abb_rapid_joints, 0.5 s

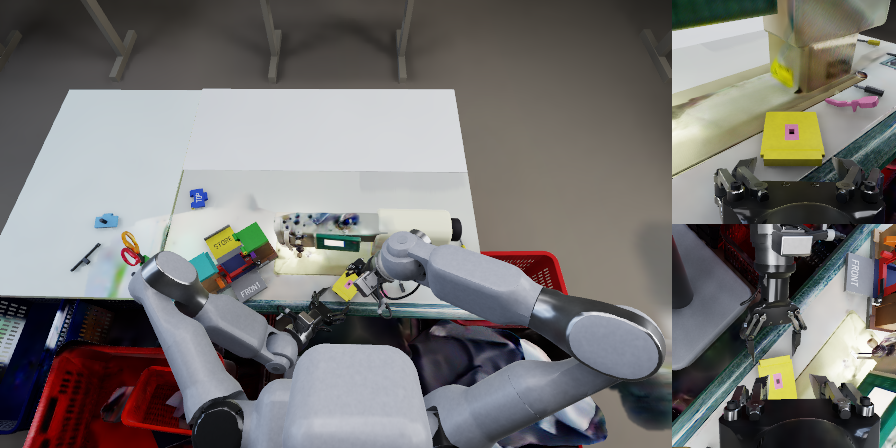R joints -91 -52 71 123 49 -5 -47, 345 -41 208, 9 33 -94, 70 66 29, 45. L joints 149 56 -62 -134 -78 -26 -58, 358 -2 12, 66 -53 -54, -62 -78 0, 84. Camera 59 -20 1171, 43 3 -90, 2 -100 -2
T_ROB_R: MoveAbsJ [-91.2,-52.2,71.1,122.9,49.5,-5.5,-47.0], vmax, fine, tool0;
T_ROB_R: g_MoveTo 44.6;
T_ROB_L: MoveAbsJ [148.9,55.6,-62.1,-134.1,-78.3,-25.8,-58.3], vmax, fine, tool0;
T_ROB_L: g_MoveTo 83.8;

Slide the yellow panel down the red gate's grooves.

T_ROB_R: g_MoveTo 45.1;
T_ROB_L: MoveAbsJ [149.1,55.4,-62.1,-134.0,-78.3,-25.7,-58.2], vmax, fine, tool0;
T_ROB_L: g_MoveTo 43.1;
